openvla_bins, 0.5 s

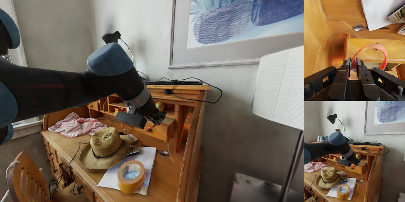R 17 83 400, 37 59 72, -85 -10 52, 11. Camera 436, 1 -98 -19

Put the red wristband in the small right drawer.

135 125 149 119 127 134 0
